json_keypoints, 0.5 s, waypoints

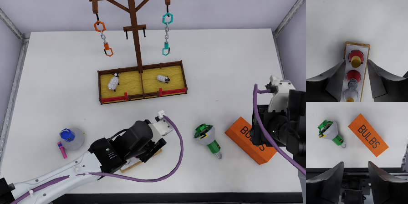R 235 -322 249, 49 1 -87, 1 -100 0, 47. L 239 -11 90, 39 -53 -75, -80 -60 1, 43. Camera 68 -35 899, 37 2 -93, 0 -100 -2
{"right": {"points": [176.3, -322.3, 353.2, 235.2, -287.8, 248.9, 235.6, -355.3, 248.6]}, "left": {"points": [191.8, 52.3, 180.3, 213.5, -29.9, 90.0, 263.7, 7.8, 89.5]}}

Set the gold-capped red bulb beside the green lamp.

{"right": {"points": [176.4, -322.2, 353.1, 234.8, -287.1, 248.5, 235.4, -355.3, 248.2]}, "left": {"points": [196.0, 51.6, 174.2, 218.5, -29.5, 83.1, 267.8, 8.4, 82.9]}}
